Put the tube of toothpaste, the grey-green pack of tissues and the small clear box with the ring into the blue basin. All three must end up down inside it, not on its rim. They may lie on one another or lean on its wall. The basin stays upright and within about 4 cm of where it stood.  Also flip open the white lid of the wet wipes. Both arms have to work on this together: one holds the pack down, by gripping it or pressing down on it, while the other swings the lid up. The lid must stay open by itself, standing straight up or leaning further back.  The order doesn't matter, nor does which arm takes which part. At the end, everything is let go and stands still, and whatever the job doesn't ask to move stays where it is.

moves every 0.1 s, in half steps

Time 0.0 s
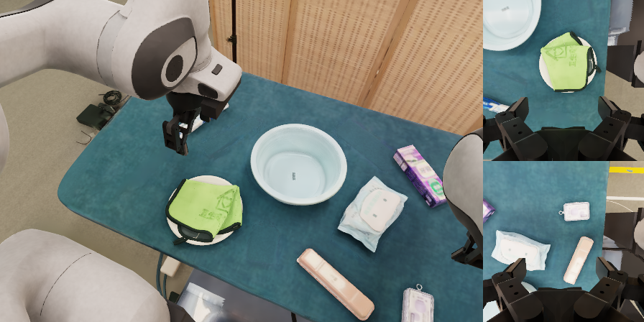C556 R587630299502600500461501408084e538546190 L474630350497600500458499409085e425546243

R504516494500512500500 L496506515500504500500
R509530485500526500500 L490514531500506500500
R516556473500546500500 L481526561500512500500
R522578462500560500500 L470538586498516501500
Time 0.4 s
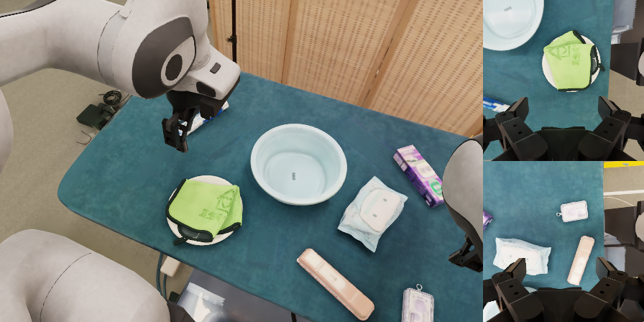C556 R588634297502600500450501414084e537546190 L473632354498600502456501410085e426545246

R524592456501568502500 L460554616498522501500
R523598454503574501500 L455564639496528502500
R522598455503576501500 L452572653495530502500
R522596455502576499500 L450576663495532504500
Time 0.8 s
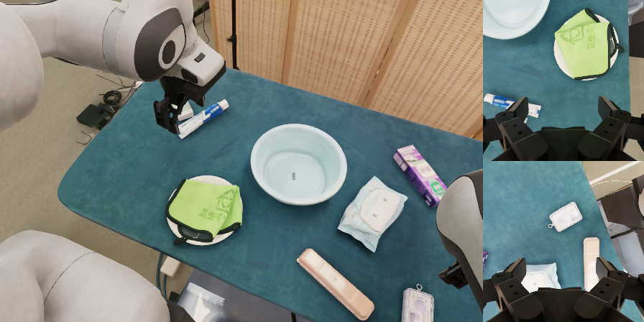C556 R592646291501600500423501437084e533546193 L467639371500600502445502416085e431540261

R520596456500576500500 L450578667495534504500
R521596458500576500500 L451578669495534504500
R518598461501576502500 L451578671495534504500
R518600466501576502500 L454578672497534503500
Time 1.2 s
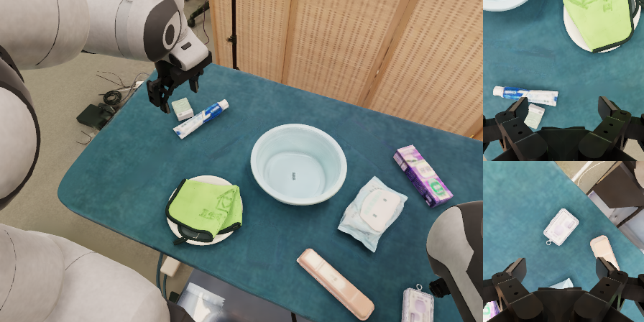C556 R595659285501600500405501470084e531545198 L460649394499600502432501426085e438539285

R516604471501578502500 L456580671496534502500
R513606475499578503500 L458582670496532500500
R509606481499576503500 L459584667496532500500
R506606484497574503500 L459588667497534499500
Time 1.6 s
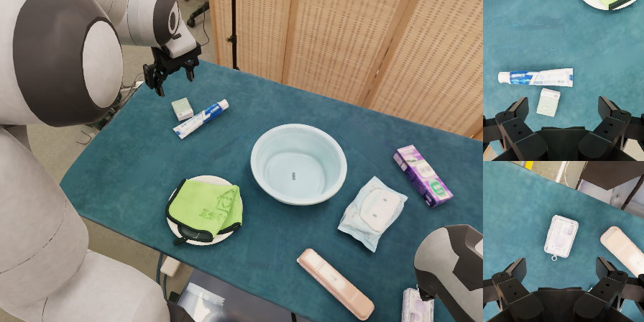C556 R598674281501600502401501512084e536541209 L452660418499600501420500440085e446546309

R504592489497562503500 L468598644497532499500
R501578493497552503500 L475606621497530499500
R501554497497534503500 L486610587497528499500
R499534498499520503500 L496610561498526496500
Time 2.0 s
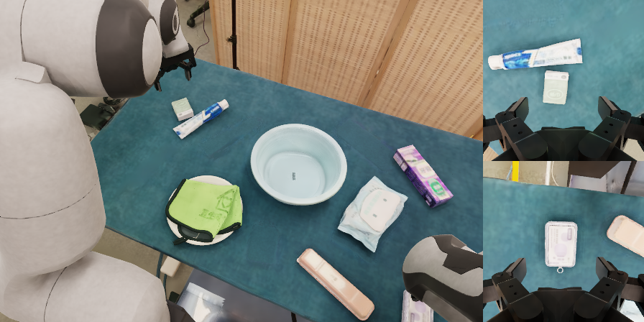C556 R597683280500600500405500531084e542539218 L448675432498600500412498452085e449556325

R500520500498510501500 L503592540498520496500
R503510501500506500500 L505574526500516496500
R503508501 L506544517500510496500
R503506501 L506524513500506496500
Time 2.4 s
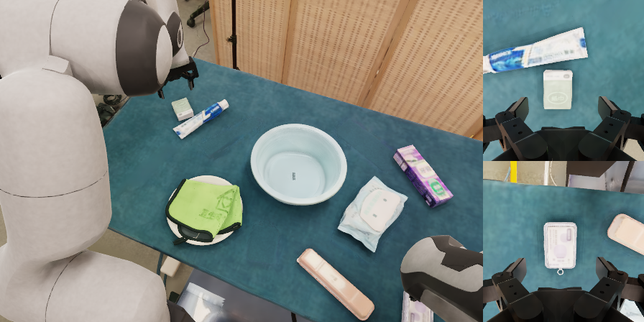C556 R598683281500600500405500532084e543539220 L448683434498600499410498457085e449561331

R502508499 L505510511
R502506499 L505504511
R500504500 L504506509
L505508506
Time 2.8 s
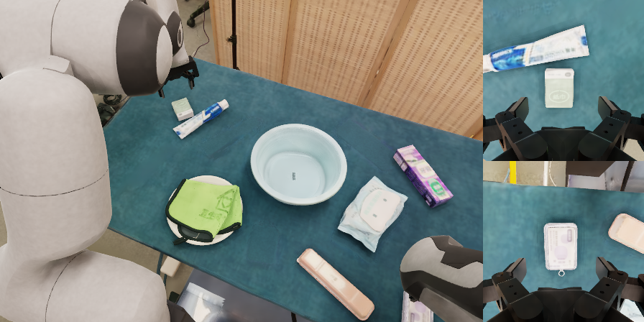C556 R598684280500600500406500533084e543538221 L448683434499600500410499457085e449561331

L503510503
L502508504
L501504502
hold
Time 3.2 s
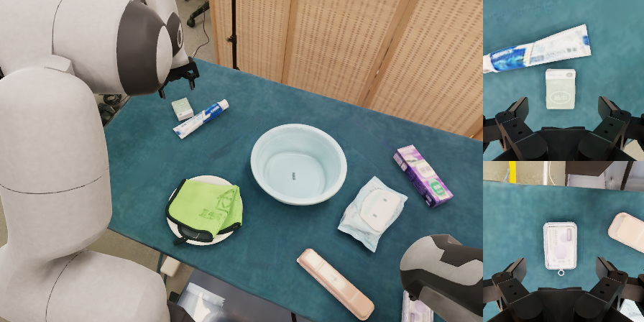C556 R598684281500600500406500534084e543538221 L448685435500600499409500458085e449562332

hold
hold
hold
hold
hold
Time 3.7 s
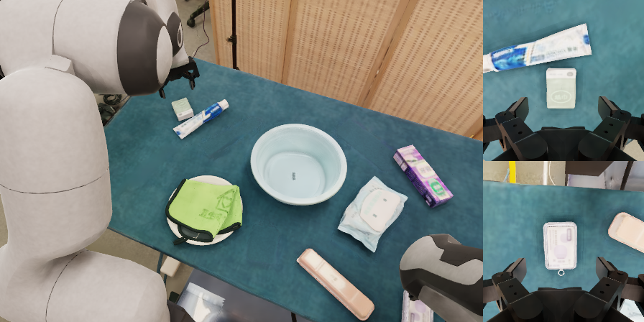C556 R598684281500600500406500534084e544538222 L448684435500600500409500458085e449563333

R502518499 L501518502
R502536499 L501534506500502500500
R502558499 L502556510500504500500
R500576496 L502572514
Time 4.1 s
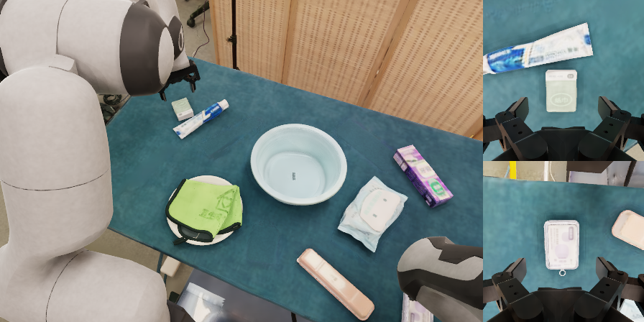C556 R599687281501600501406501534084e548538226 L448688435500600499409500459085e449564334

R498580495 L502574514
R495578494 L500570515
R497568497 L501558513
R496558502 L500548511
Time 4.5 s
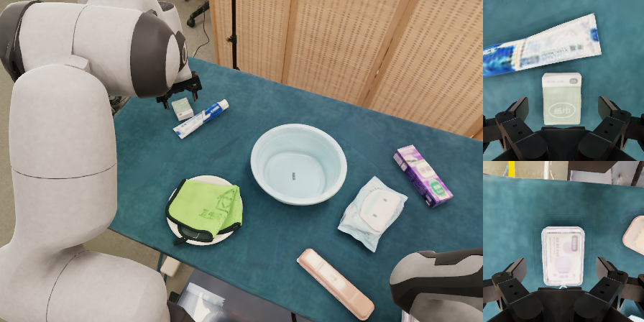C556 R599697280501600500405501532084e560539235 L449699436500600499409500459085e449569339

R496550506 L500540511
R497546508 L500536509
R497534508 L500524509
R498524505 L500514509
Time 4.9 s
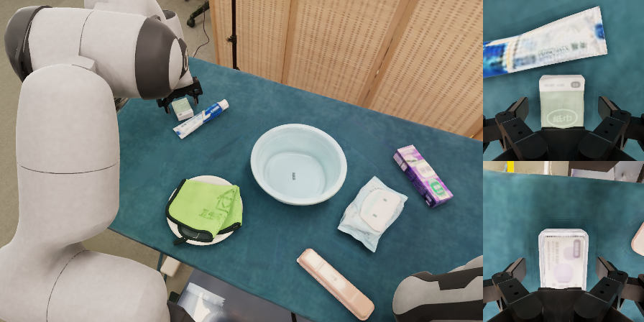C556 R599703279500600500405500532084e569541240 L449704436500600499409500459085e450572341

R496514506 L500506509
R495508509 L501502508
R494504507 L501502506
R494502507 L500502504
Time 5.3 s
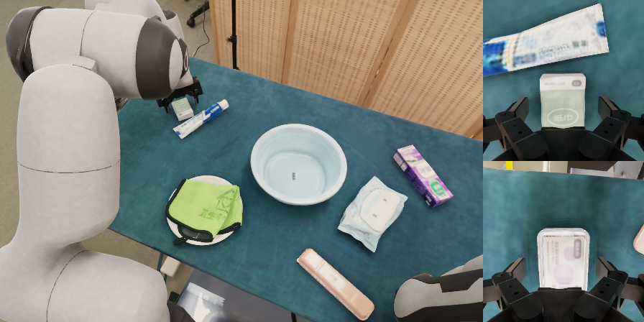C556 R599704280500600500405500533084e572542241 L449704437500600499409500459085e450573341

R495502504 L500502504
R496502502
hold
hold
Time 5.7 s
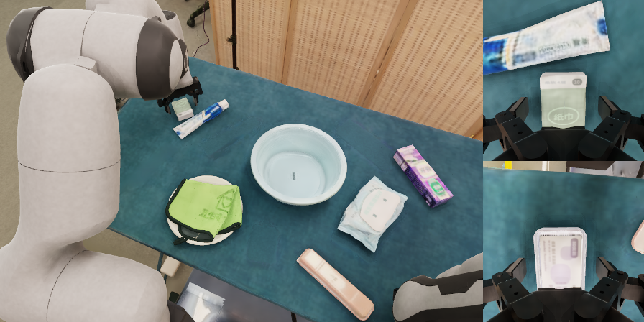C556 R598704280500600500406500533084e572542242 L449704437500600500409500459085e449573341

hold
hold
hold
R500500500500500500460 L499500498500502500460
R500500500500500500460 L499500498500502500460
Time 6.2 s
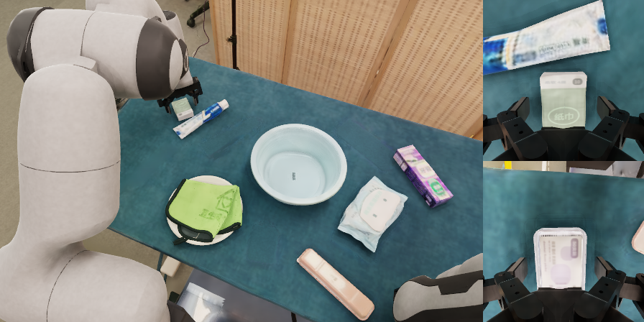C556 R598704280500600500406500533077e572542242 L449704437500600500408500460078e449573341

R500500500500500500460 L499500498500502500460
R500500500500500500460 L499500498500500500460
R500500500500500500460 L499500498500500500460
R500500500500500500460 L501500497500500500460
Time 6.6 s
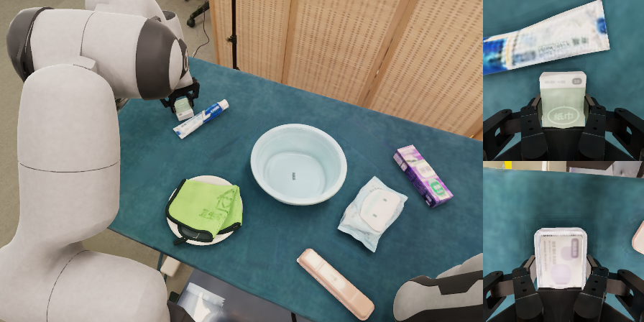C556 R598704280500600500406500533056e572542242 L448704437500600500408500460045e449573341

R500500500500500500460 L501500497500500500460
R500500500500500500460 L501502497500500500460
L501502497500500500460
L501502497500500500460
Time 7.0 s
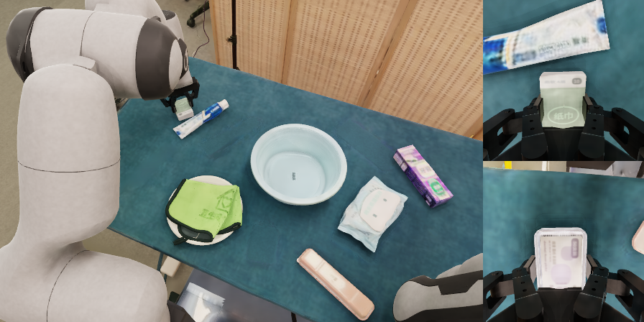C556 R598704280500600500406500533056e571542242 L449704437500600500408500460043e449573341

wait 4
R500484500 L501484497
R500470500 L501466497
R501444497500492500490 L501432497
R502420490497484499490 L500400496499498503490
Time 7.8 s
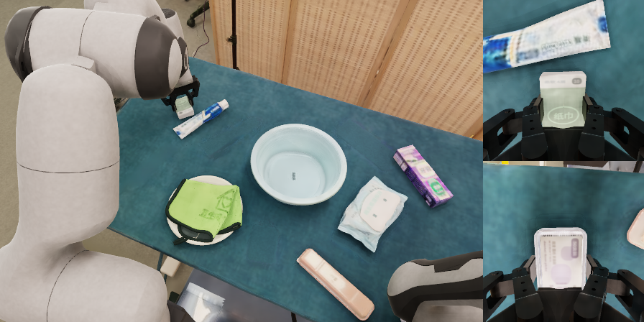C556 R598702282499600501406499533056e567541240 L449701438501600501408501460043e449571340

R501388487497472499490 L506360484497494503490
R498364490498466496490 L511332471495492504490
R484344503501456497490 L535324445494490507490
R475334513501450497490 L553328422493488510490
